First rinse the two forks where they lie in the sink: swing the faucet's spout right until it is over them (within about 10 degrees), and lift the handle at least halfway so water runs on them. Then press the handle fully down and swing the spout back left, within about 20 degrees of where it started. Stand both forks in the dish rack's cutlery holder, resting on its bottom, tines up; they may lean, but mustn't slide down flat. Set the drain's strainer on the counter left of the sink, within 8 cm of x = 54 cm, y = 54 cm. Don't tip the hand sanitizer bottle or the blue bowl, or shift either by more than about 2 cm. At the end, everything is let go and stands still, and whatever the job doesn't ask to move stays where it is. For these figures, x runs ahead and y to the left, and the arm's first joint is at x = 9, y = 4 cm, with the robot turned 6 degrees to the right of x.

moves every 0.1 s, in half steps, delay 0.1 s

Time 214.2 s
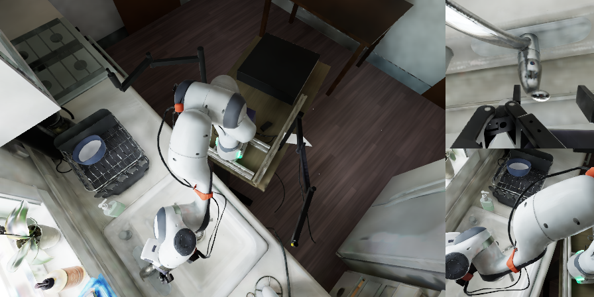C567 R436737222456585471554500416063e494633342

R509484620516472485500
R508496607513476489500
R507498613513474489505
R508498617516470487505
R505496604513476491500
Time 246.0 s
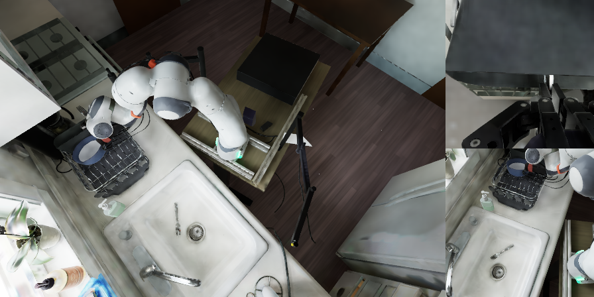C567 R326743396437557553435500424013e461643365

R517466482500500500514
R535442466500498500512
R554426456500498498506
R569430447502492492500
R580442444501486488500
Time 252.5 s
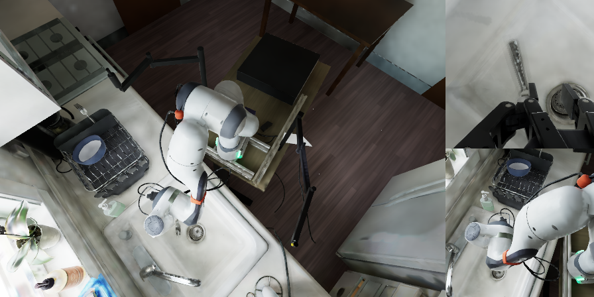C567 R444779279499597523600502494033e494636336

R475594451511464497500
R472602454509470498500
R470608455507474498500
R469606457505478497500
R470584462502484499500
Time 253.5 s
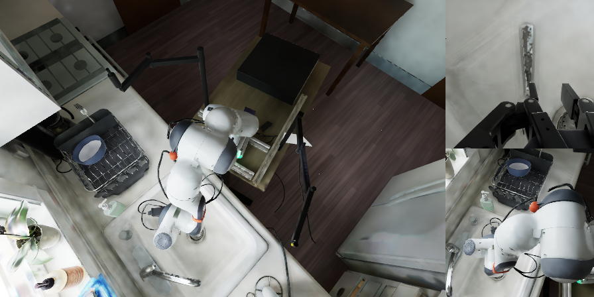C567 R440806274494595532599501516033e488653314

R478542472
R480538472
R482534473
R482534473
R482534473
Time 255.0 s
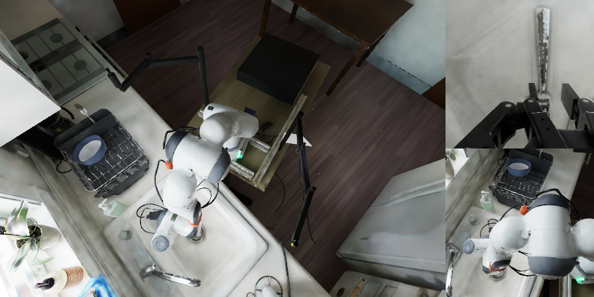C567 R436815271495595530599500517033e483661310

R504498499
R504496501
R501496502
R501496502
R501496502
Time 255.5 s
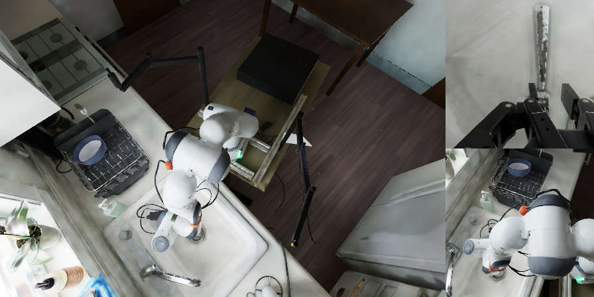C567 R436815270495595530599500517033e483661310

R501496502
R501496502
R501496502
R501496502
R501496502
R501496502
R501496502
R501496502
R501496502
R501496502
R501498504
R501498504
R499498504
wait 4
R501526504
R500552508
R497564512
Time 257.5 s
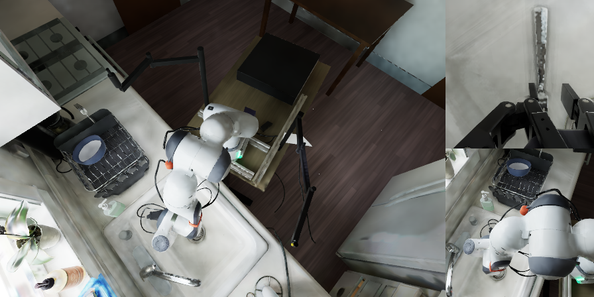C567 R437815271495595530599500517033e483661310

R495574511
R492566508
R491556504
R488544499
R487536495
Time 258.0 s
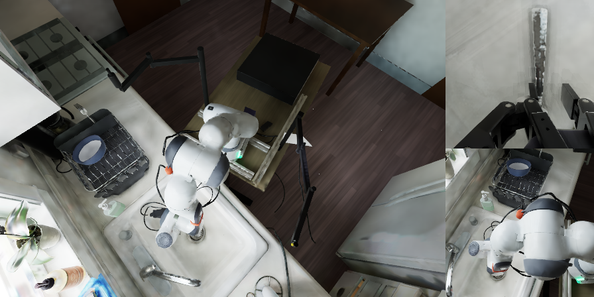C567 R438823275495595531598499517033e482665307

R487532493
R488530491
R488530491
R488530491
R488528491
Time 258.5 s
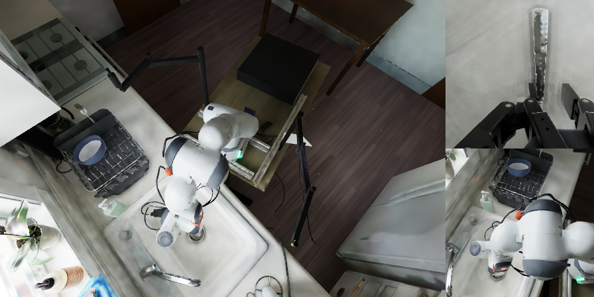C567 R437825275495595531598500518033e482667306

R488526489
R488524489
R488524489
R488522489
R490522489
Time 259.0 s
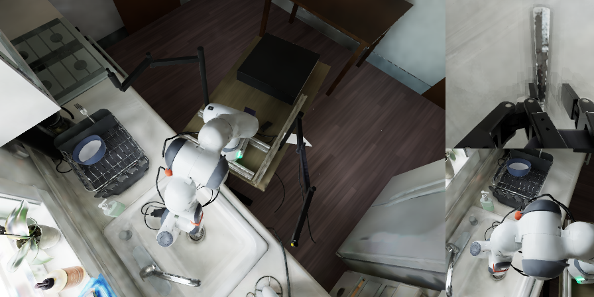C567 R437826275495595531598500517033e481667306

R494516492500500500467
R500510494500500500467
R503504495500500500470
R507500498500500498479
R506500500500500498485
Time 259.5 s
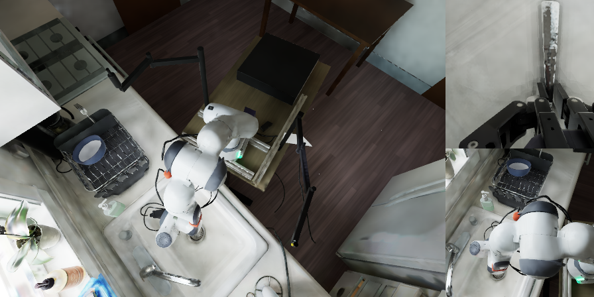C567 R435829274495595530598500517015e480670305

R503498503500500500486
R503498505502500500486
R503498505
R503498505
R503498505
R503498505
R503480505
R503460505
R507428504
R511398505
R516370504
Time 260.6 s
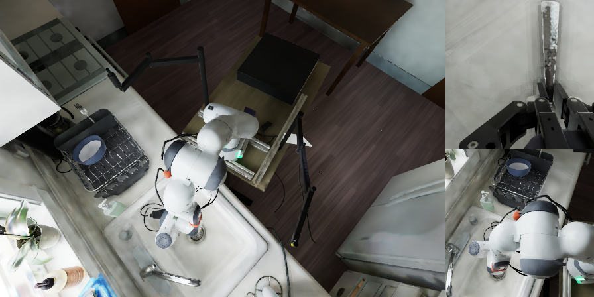C567 R436827273495595530598500517015e481668306

R521356507
R520384511
R516420517
R511454521
R507476520
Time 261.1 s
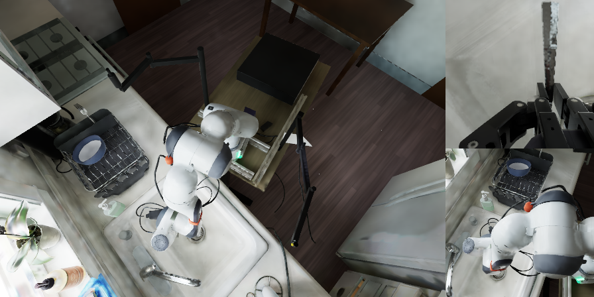C567 R437810271495595529598500517015e484657313

R506484518
R501484511
R499482506
R498484501
R498490500
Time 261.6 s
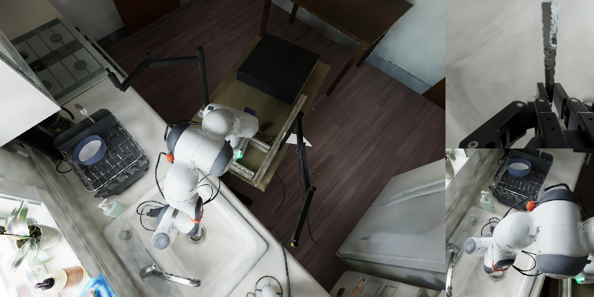C567 R438808274495595531598500518015e485655314

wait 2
R500506500
R498506500
R498504500
R499504498
R499504498
R499504498
R499504498
R499504498
R499504498
R499504498
R499504498
R499504498
R499504498
R499502498
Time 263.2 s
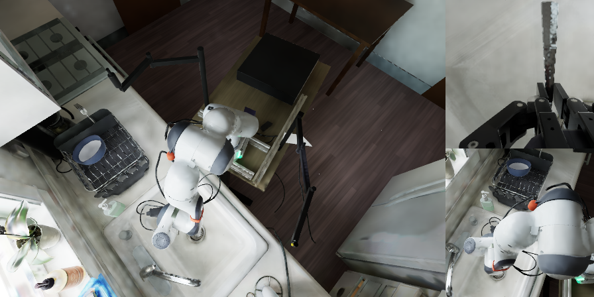C567 R438807274495595531598500517015e486654315

R497502495
R497502495
R497500495
hold
hold
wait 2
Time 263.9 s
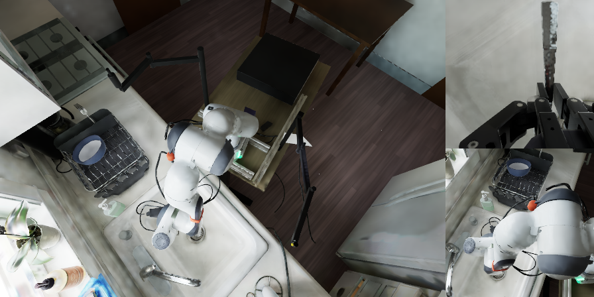C567 R438807274494595531598500517015e486654315

hold
R503456505494514500490
R504410509489528501490
R506364516485540500490
R516332527482546498490
R525364531487534495490
R532364537487534495490
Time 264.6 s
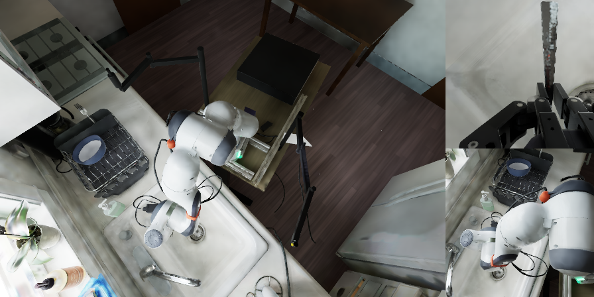C567 R435793272496597526600504500014e488646322

R535364540485538494490
R530356545482546498490
R525344549480550499490
R516344560479552501490
R512352567477552502490
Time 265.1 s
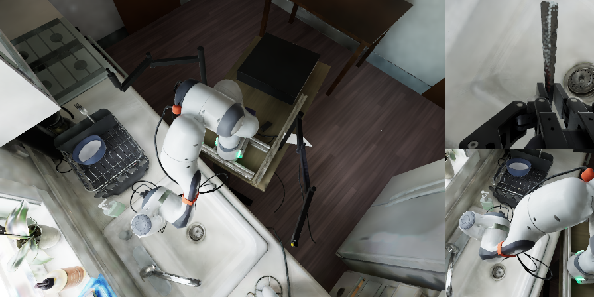C567 R434768276498599517596506474014e494634341

R503368577478550505490
R495380585478550507490
R485396593481548512490
R478406596480546514490
R477422593482542514490
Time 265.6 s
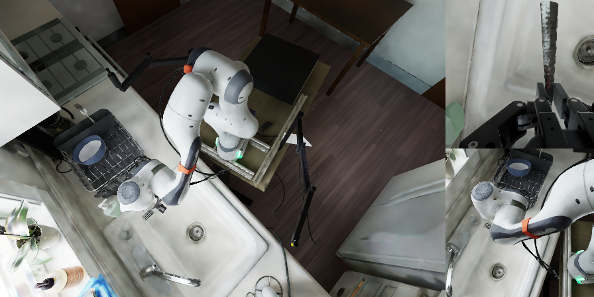C567 R428745287494600504582507444014e501627364

R476436589484540515490
R481452576486532513490
R478460571486530515490
R472462569483530516490
R472468563486528515490
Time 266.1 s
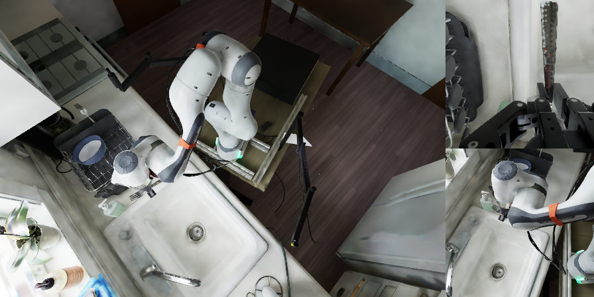C567 R419733301484599499565509424014e509626379

R469466566485528517490
R466464568485530517490
R470468563485528517490
R467468566485528517490
R465468567485528519490
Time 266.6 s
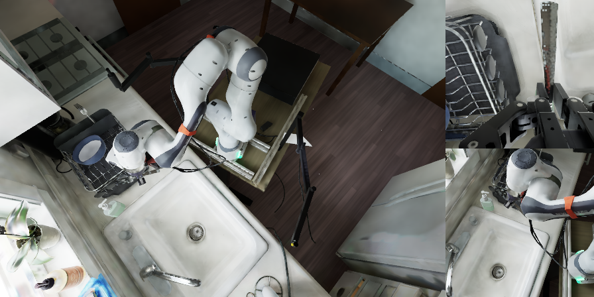C567 R410726312473596496547510412014e515627385

R466470564487526517490
R465472565487528517490
R463472567489528518490
R464476563489528518490
R461478566491528518490
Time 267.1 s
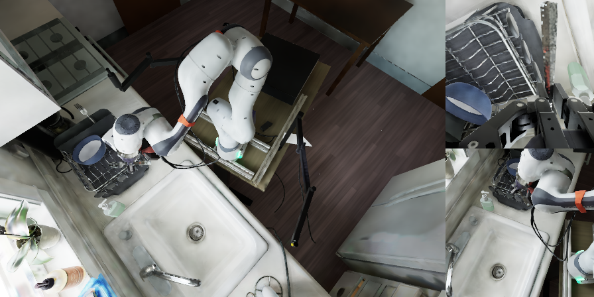C567 R399720325462592497528508404014e520628388

R458478568491528518490
R459480566493528519490
R457482565495528519490
R452484566495530519490
R451486564498528518490
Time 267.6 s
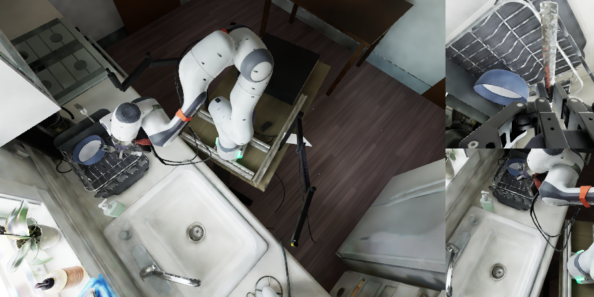C567 R389715338451587502507506400014e523628386

R447490565498530518490
R441492563499530518490
R434492564502530517490
R431494563502530517490
R428496564502530517490
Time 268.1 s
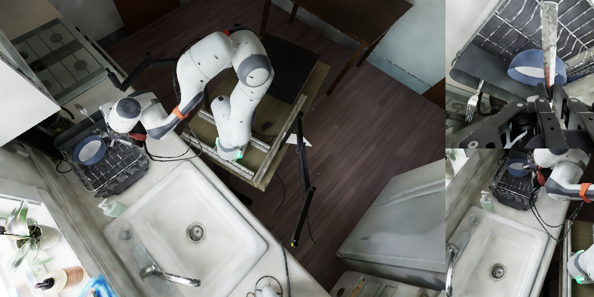C567 R379712352442581512486505401014e522627382

R426498566504530517490
R444500544503520511490
R444502544503520511490
R439500547503522513490
R432500557504524516490
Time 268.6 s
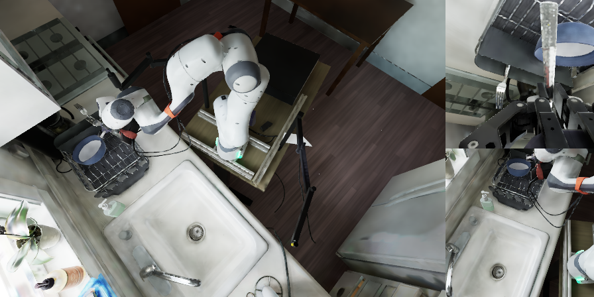C567 R369711364439575524468505405014e515626376

R444502544503518511490
R441504545503518511490
R436502548503522511490
R430502559505526514490
R443502546506520510490
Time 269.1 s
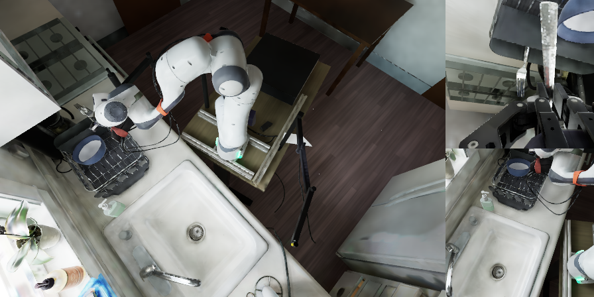C567 R359710375437569535454503411014e506626373

R442504549506522510490
R439502555505524512490
R434500564507528512490
R446500550506522510490
R444506552506518508490
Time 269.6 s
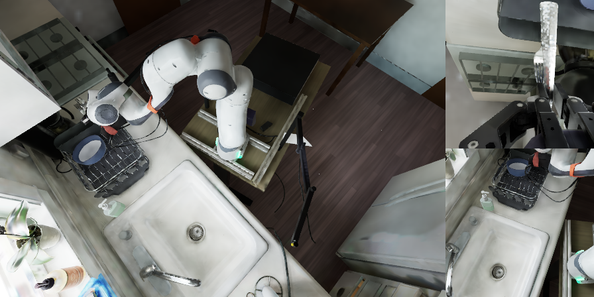C567 R349710386438563546441501419014e496627371

R439510555506518508490
R437510563506518508490
R446510552505514505490
R451514547503510503490
R457516541504506501490
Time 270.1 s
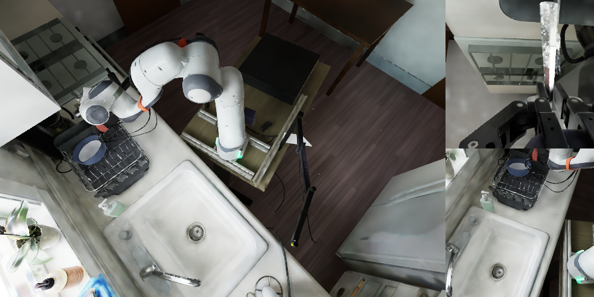C567 R340712395440559554433499426014e486630371

R462514538
R467514533
R471512526
R475510518
R476508515
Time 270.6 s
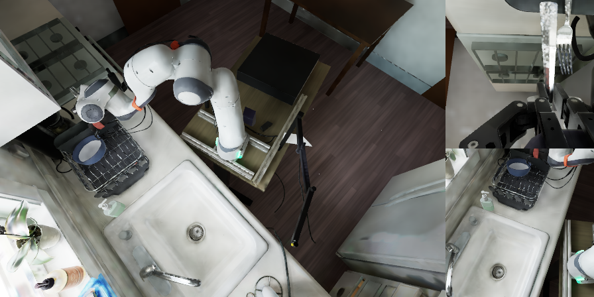C567 R334714402441558557430501428014e479632371

R478508513
R480508514
R480508514
R483508510
R486506507
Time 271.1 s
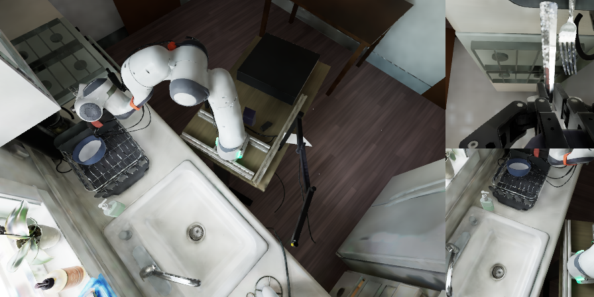C567 R332715404442557557430500428014e476634371

R491504502
R492502500
R494500500
R496500501
hold
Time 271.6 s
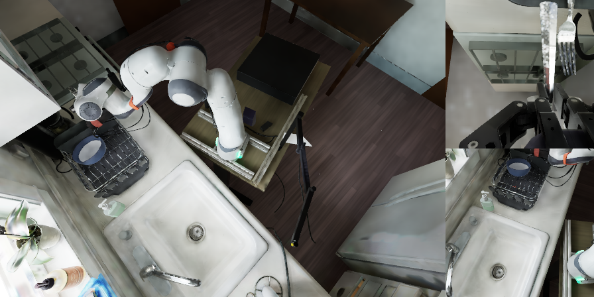C567 R331716404441557557431500428014e475634371

hold
hold
hold
hold
R502518499
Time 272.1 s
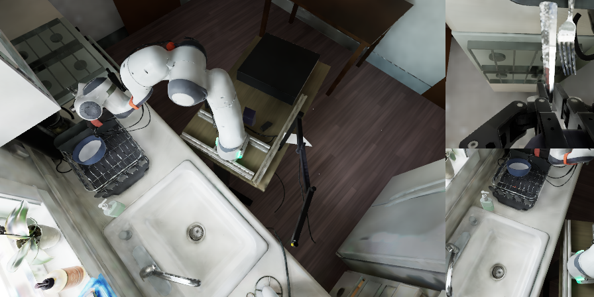C567 R330716405441558556431500427014e475634371

R503538497
R505556495
R507568496
R510578492
R513584491495504503490
